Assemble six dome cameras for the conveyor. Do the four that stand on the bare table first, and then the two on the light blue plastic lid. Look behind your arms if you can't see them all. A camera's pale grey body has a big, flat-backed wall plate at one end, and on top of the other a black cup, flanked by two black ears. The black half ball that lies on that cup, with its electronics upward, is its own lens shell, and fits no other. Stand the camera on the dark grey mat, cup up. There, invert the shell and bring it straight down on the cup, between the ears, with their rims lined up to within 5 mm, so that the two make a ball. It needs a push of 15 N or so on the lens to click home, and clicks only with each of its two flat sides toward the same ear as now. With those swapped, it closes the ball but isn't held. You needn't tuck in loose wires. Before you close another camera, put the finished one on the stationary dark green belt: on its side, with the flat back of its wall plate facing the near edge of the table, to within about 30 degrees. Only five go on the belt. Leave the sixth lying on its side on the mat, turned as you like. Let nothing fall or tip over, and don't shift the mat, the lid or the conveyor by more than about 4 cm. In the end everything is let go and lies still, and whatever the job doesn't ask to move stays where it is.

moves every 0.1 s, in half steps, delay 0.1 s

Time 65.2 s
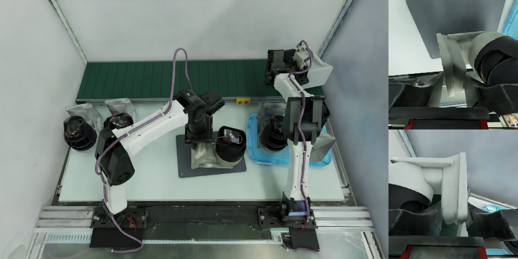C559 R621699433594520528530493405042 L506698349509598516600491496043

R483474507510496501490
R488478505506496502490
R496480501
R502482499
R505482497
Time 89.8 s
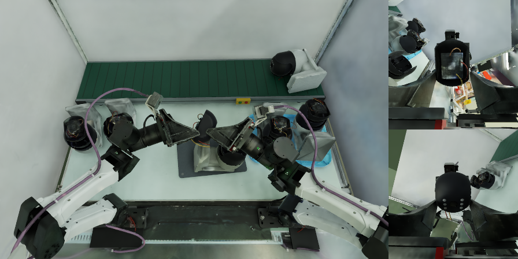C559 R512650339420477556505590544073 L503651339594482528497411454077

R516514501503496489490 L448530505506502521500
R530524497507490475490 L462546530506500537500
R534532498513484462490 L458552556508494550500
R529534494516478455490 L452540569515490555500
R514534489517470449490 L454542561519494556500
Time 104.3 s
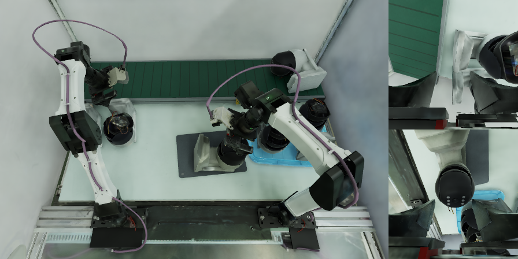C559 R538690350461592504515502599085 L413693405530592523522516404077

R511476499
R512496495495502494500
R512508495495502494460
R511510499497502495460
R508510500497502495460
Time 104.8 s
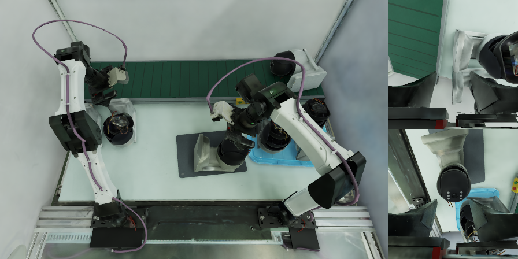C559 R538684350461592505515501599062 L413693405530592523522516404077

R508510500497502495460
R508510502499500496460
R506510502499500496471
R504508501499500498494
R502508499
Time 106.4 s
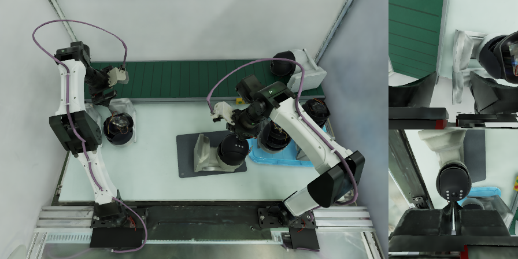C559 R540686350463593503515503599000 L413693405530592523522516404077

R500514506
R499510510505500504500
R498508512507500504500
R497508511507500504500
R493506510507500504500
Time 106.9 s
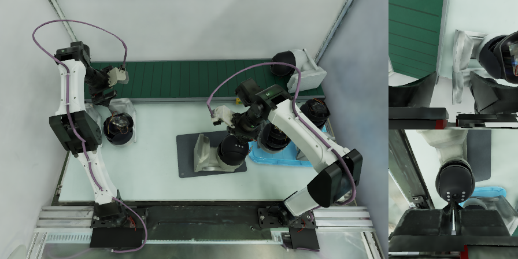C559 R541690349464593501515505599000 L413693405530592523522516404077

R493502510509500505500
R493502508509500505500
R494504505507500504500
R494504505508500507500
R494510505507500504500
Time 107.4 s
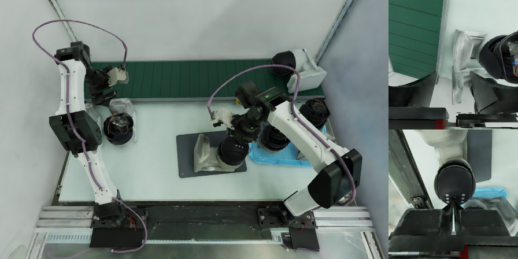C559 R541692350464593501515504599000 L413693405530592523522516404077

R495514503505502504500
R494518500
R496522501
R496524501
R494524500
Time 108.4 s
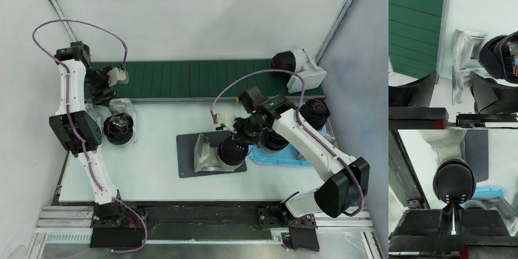C559 R542694349462592508515498599000 L413693405530592523522516404077

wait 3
R500484500
R499468502
R490452505494500500500
R480434513494500500500
R480444511
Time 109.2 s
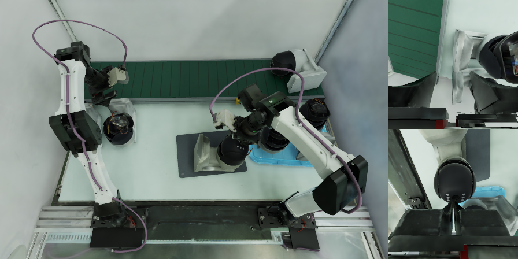C559 R541691349463593505515500599000 L413693405530592523522516404077

R487464502
R497482491
R497484491
R493484496
R492482500
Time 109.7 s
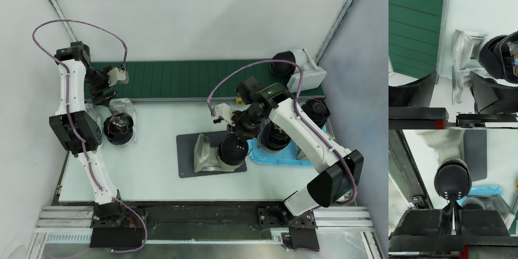C559 R541688350465593503515502599000 L413693405530592523522516404077

R491484502
R492486500
R492494498
R495498496
R495498496
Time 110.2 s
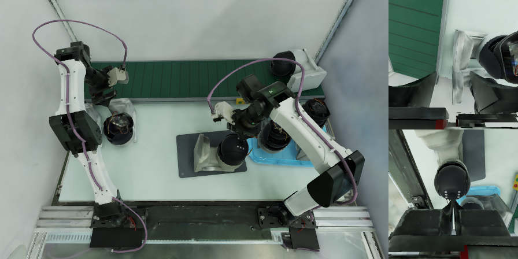C559 R540686351464593504516501599000 L413693405530592523522516404077

R497498497
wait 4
R501506502
R503512503
R503520503
R505528504
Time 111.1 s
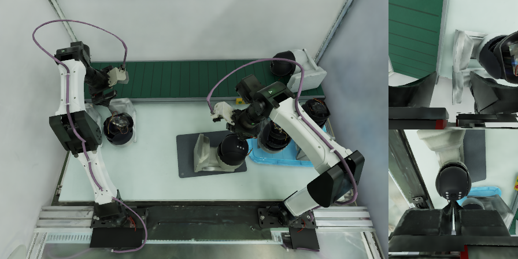C559 R540686350463593504516502599000 L413693405530592523522516404077

R506532502
R503530503
R503526503
R502526501
R502526499
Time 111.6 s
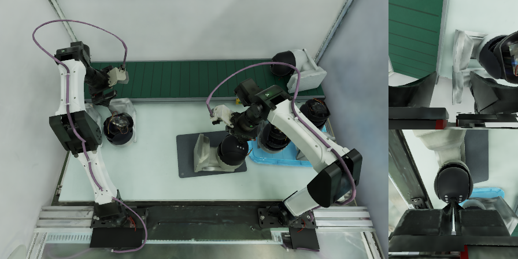C559 R540691350463593503516503599000 L413693405530593523522516404077

R503526497
R503526497
R502528494
R502532492
R503538490
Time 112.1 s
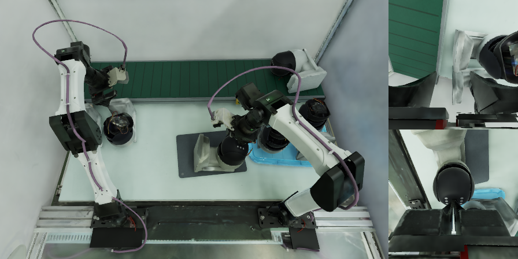C559 R540693350462592505516501599000 L413693405530592523522516404077

R503544489
R504550487495500496500
R504552487491500495500
R505558485490498493500
R503564482488498492500
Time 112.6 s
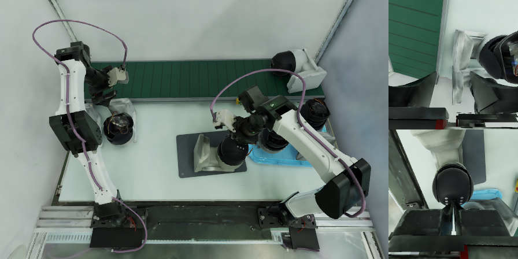C559 R540693350459591510516497599000 L413693405530593523522516404077

R503566482486498492500
R503566482486498492500
R503566482483498489500
R503566482483498489500
R503566482481498488500
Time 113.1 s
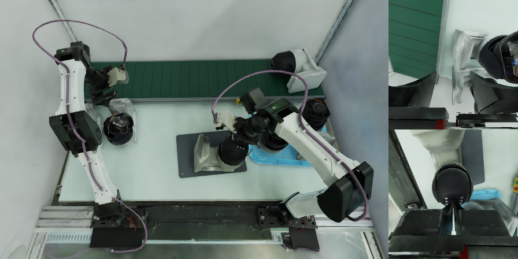C559 R540693350458590512516494598000 L413693405530593523522516404077

R503566482481498488500
R503566482481498488500
R503566482481498488500
R503566482481498488500
R505552483481498488500
R507538483481498488500
R506522487481498488500
R505506491483498489500
R502490494484498491500
R501474498488498492500
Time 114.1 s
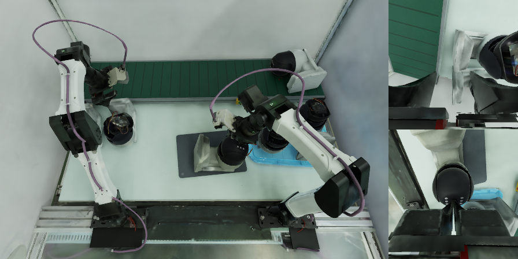C559 R540693350460591508516498599000 L413693405530593523522516404077

R499460502493498496500
R499454504495498496500
R502474499493498496500
R506494495493498496500
R509510492493498496500
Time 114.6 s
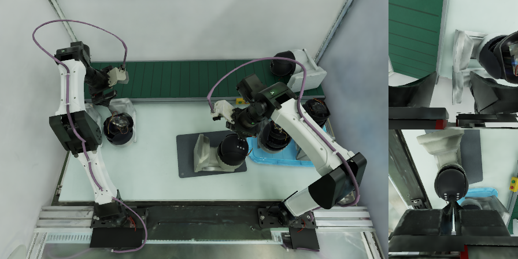C559 R539684351461592507516500599000 L413693405530593523522516404077

R508512494493500494500
R505512497495500496500
R504512499
R504510501
R504508501
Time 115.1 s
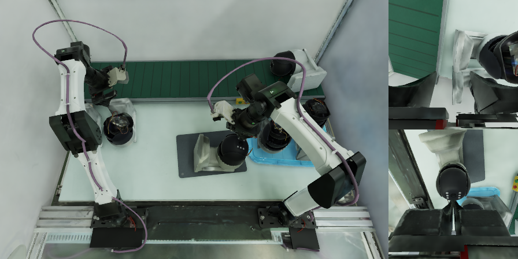C559 R539684350461592505516502599000 L413693405530593523522516404077

R504508501
R504506499
R502504499
R502504499
R502504499
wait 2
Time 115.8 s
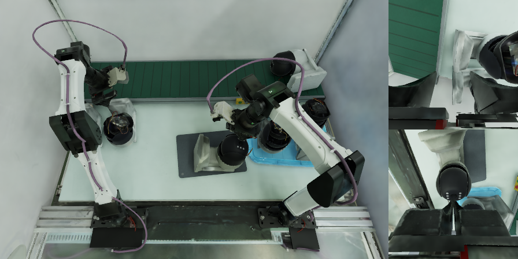C559 R539685350462593504516503599000 L413693405530593523522516404077

hold
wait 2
R490474497501508498540
R481450494499518498540
R471452493495534494540
R462466495496546493539
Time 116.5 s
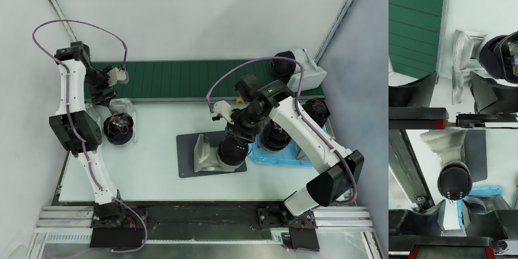C559 R538683350462593504519504598038 L413693405530593523522516404077

R464492489491556489535
R465504492489560486522
R460502501493564488500
R457496506497566491500
R453492509498566491500
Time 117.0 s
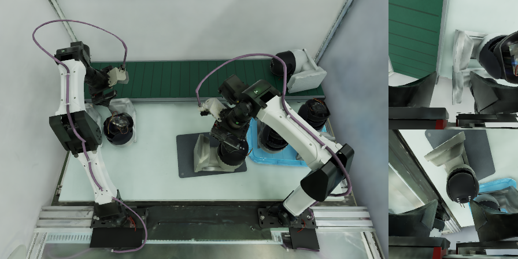C559 R531683347470595505543508590075 L413693405530593523522516404077

R450492512500568492500
R450492514500568494500
R452494513500568492500
R457496512498566493500
R459498511498566491500
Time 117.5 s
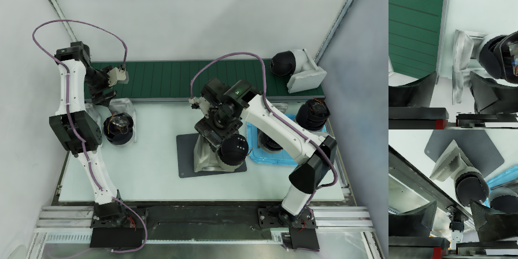C559 R521684347477597509571510570075 L413693405530593523522516404077

R464502510498566491500
R468506509498566491500
R472510510498566491500
R476512511498566491500
R478512512500562494500
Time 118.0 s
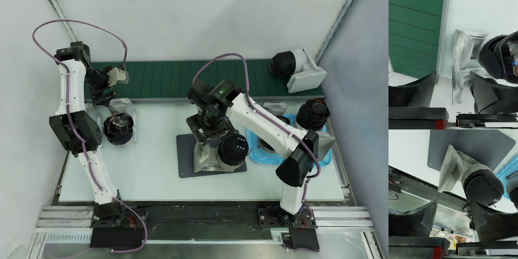C559 R514687347486599510590509542075 L413693405530593523522516404077

R482510511502556494500
R484506512504548495500
R490500512506534495500
R490502512506532493500
R488502511506530493500
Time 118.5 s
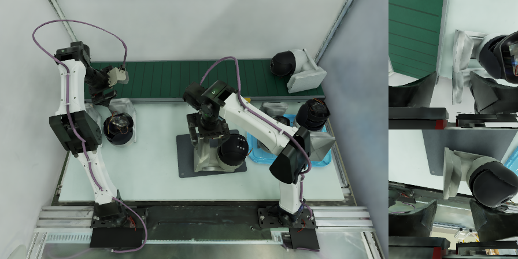C559 R512691348491599508598508517075 L413693405530593523522516404077

R488504513504534493500
R488506513504532493500
R493502510506524493500
R497496510507516496500
R499490510509510497500
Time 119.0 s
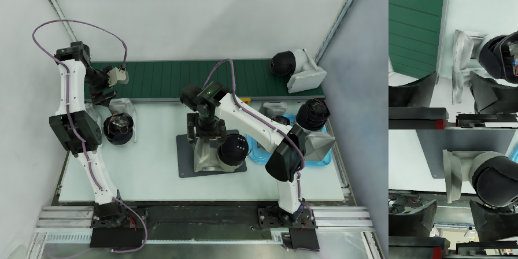C559 R510693348494600507600506502075 L413693405530593523522516404077

R500490508509508497500
R500490508509506497500
R502490509509506497500
R502490509509504497500
R500492506507502498500
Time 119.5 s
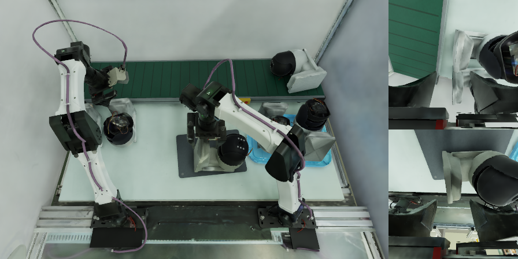C559 R510693349495599509600505500075 L413693405530593523522516404077

R501494504
hold
hold
hold
hold
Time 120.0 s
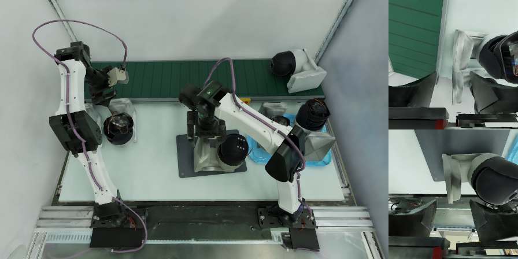C559 R510692349496599512600504499075 L413693405530593523522516404077

hold
R496522499493498494490
R495542496489496486490
R492566500489496488492
R494582500492496491500
R495586503497496497500
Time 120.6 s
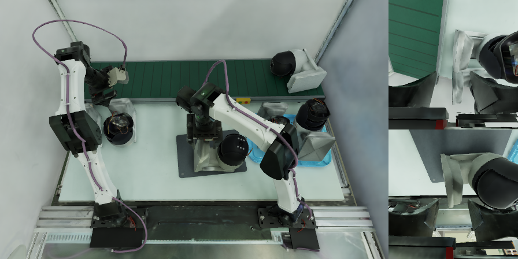C559 R509697349501600508600500499066 L413693405530593523522516404077

R492588506
R489560509
R486536511503498505500
R489518507
R495514503
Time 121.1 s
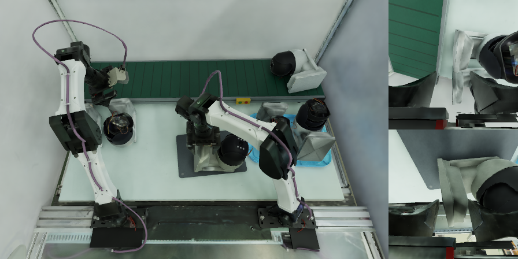C559 R509708350502600507600498499066 L413693405530593523522516404077

R500514500
R501514498
R503514497
R503512497
R502506499498498499460
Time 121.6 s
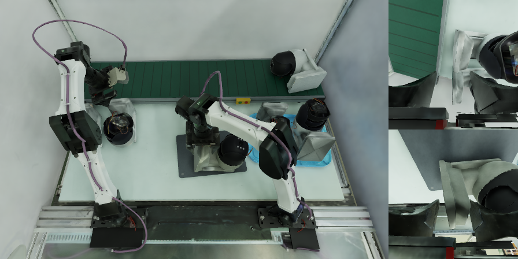C559 R508709350501600507600499499065 L413693405530593523522516404077

R501502498500498500460
R501500498500498500460
R502500499500498500460
R502500499500500500460
R502500499500500500460
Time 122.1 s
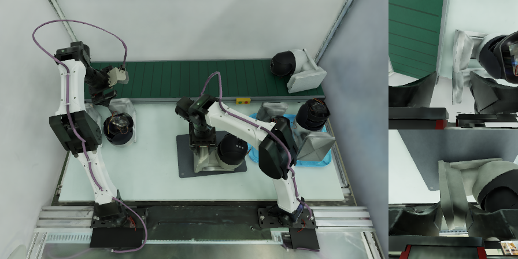C559 R508710350501600507600499500042 L413693405530593523522516404077

R502480499
R502462499
R502442501
R499422502
R492402512508496509490
R492392519512492514490
R486398531520486523490
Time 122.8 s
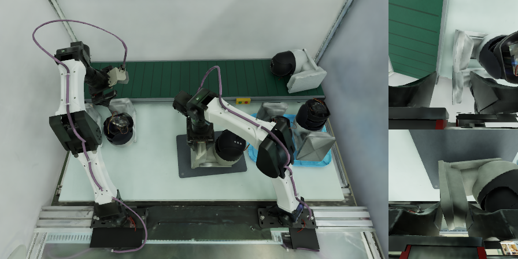C559 R505703352498600509600502501042 L413693405530593523522516404077

R480406544524482530490
R474410553531480536490
R466398565537480544490
R456382577545480553490
R452368582549478559490
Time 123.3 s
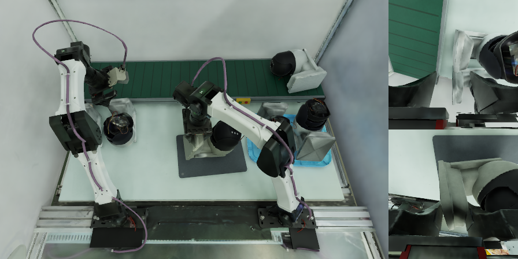C559 R501697359486598516598512512042 L413693405530593523522516404077

R463376562542484548490
R461374566546484549490
R458378569546484547490
R464386558542486542490
R462378572549486546490
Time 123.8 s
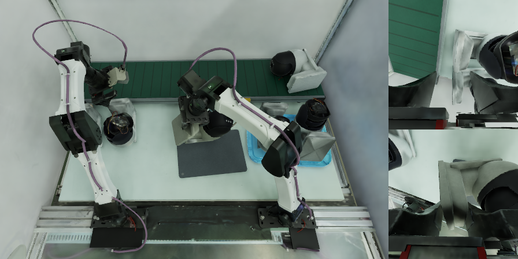C559 R495690369466590528593528524042 L413693405530593523522516404077

R459370582555486548490
R465374567549488544490
R470374558544492540490
R466364565550492542490
R459356580557490546490
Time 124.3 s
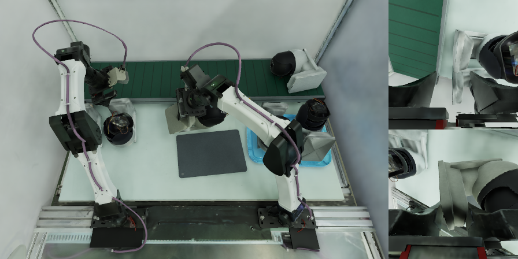C559 R491688377455582536588534533042 L413693405530593523522516404077

R466362573554492543490
R473366561547494539490
R477368548544494534490
R469362562551492538490
R471366556547494537490
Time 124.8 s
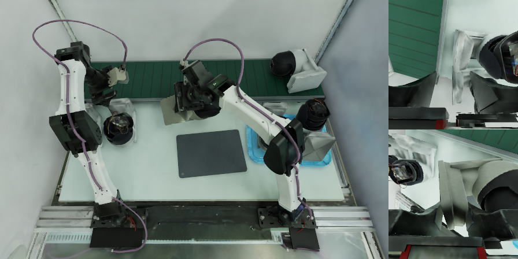C559 R488685384448574542584537539042 L413693405530593523522516404077

R464356579558492543490
R471362569551494538490
R474370559546496535490
R476374551545496532490
R465372569552494536490
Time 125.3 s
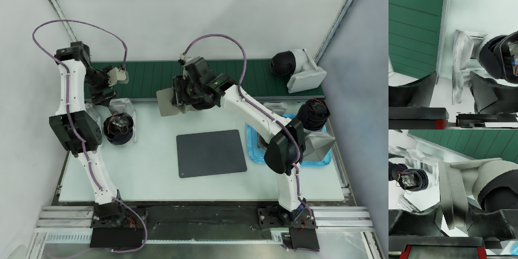C559 R485681390442566548581539544042 L413693405530593523522516404077

R455366593563490542490
R458368585559492541490
R466376573552494536490
R475380557547494531490
R463376568556490536490
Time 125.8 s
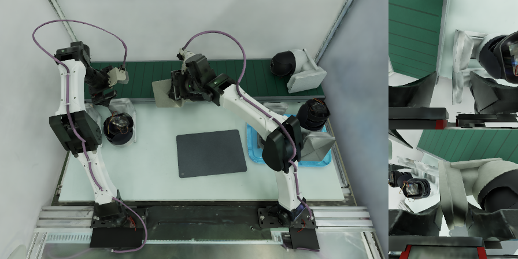C559 R482679397437556554577539550042 L413693405530593523522516404077

R452376592569486542490
R455380587563488540490
R466380573558490536490
R462380572562488537490
R468364557560488537490
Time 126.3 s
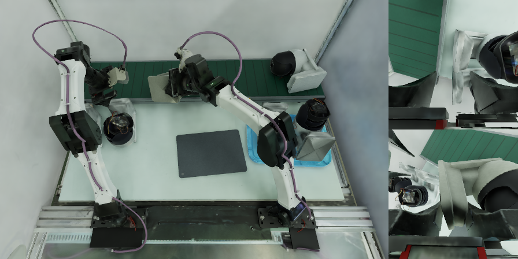C559 R478683406432547556573538557042 L413693405530593523522516404077

R470356552558490536490
R480358538551492532490
R486354531548494529490
R488354528546494528490
R489358528544496528490
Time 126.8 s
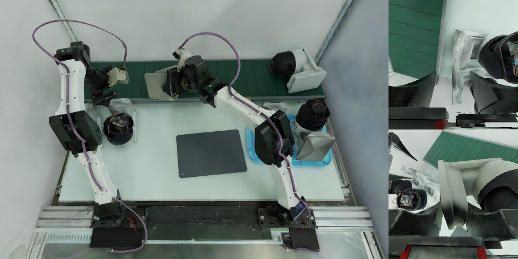C559 R475683409428540557570536562042 L413693405530593523522516404077

R475372549553490533490
R472380552553490533490
R457410560557486532490
R447448566558482530490
R442474560555478527490
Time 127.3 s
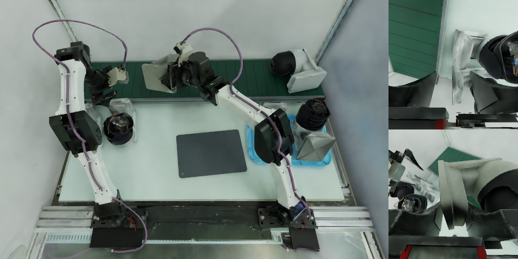C559 R473677415423526558564531570042 L413693405530593523522516404077

R440494553552476522490
R443494545552474522490
R446476542556474523490
R452444534555478525490
R460430530553480524490
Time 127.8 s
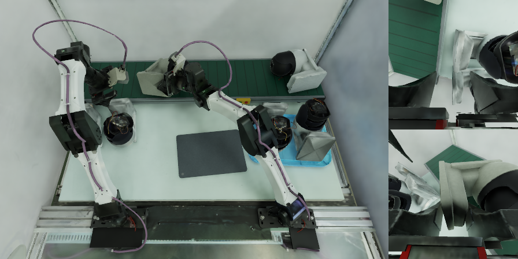C559 R465696423415518550553524581042 L413693405530593523522516404077

R465428525549484523490
R468434524546484522490
R470440522542486521490
R476444518538488520490
R478440516536490519490
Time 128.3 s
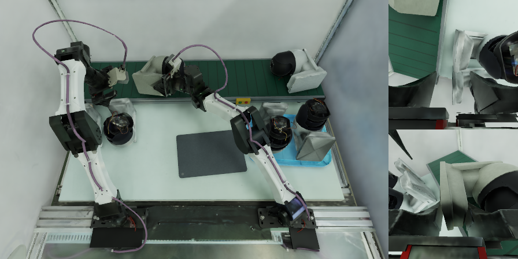C559 R460699427411509544545515588042 L413693405530593523522516404077

R483438514534492519490
R483440514532494518490
R484442512530494517490
R484444512530494517490
R486442511528494517490
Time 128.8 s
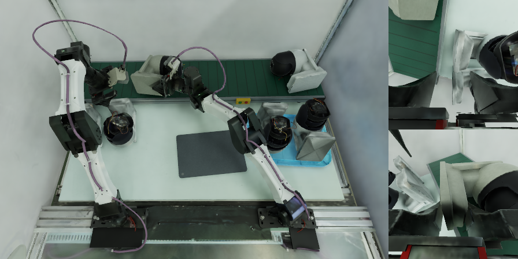C559 R458701429409506541541511590042 L413693405530593523522516404077

R489440507527496514490
R492438506525496516490
R494436505523498515490
R494436507523498515490
R494436507523498515490
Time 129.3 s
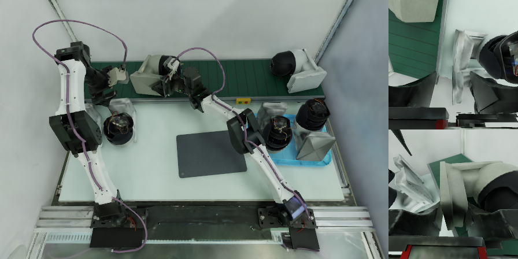C559 R457702429408504539540510591042 L413693405530593523522516404077

R494436507521500515490
R496440505519500512490
R499450504516500511490
R499462502512500508490
R500476500509500505490
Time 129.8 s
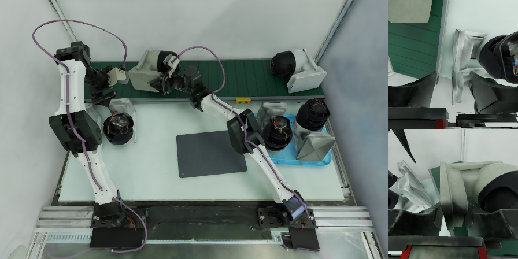C559 R456697430408497539539505592042 L413693405530593523522516404077

R502486501
R502494501
hold
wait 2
R498514501497496503490 L509514490494510500491
R495530503494494507490 L516528482489518501491
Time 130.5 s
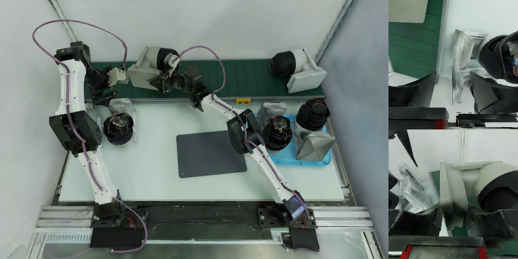C559 R456694430408494538538503592042 L413693405530593523522516404076

R493542504494492507490 L525546478484524499483
R493556504493492508490 L528564477479526500489
R494570500491494503490 L535576488475524499492
R496574499489496501490 L539586497473522498500
R497556497489498501490 L529566500480516498500
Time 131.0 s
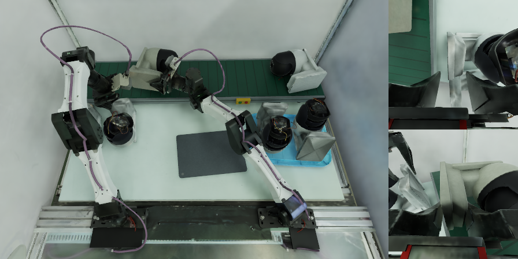C559 R456698431407491535535502594042 L416701402533594512514507401059

R497538497491498502490 L517538499488510498500
R499528498493500502490 L507506498498508501500
R499528498493500502490 L502490499501506502500
R499532498492500500490 L502490499501506502500
R499536498490500499490 L502490499501506502500
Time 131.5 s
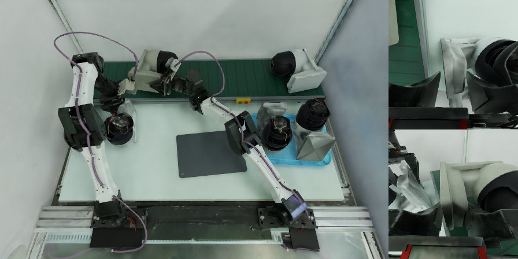C559 R456699431407489534534502594042 L419708402534594503510499401059

R499538498490500499490 L502492499
R498538499490500497490 L502496499
R498538499490500497528 L502498499502502501460
R498530499493500496528 L502498501502500501460
R498516499495500496527 L500498500502500501460
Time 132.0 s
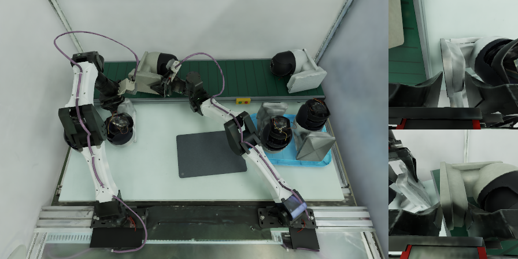C559 R456701431407488534534504594054 L419708402534594502508500400044

R500530500488500492500 L500498500502500501460
R498542499483500489500 L500498500502500501460
R498542499483500489500 L500498500502500501460
R500542500483500489500
R524534489484500489500 L501476482
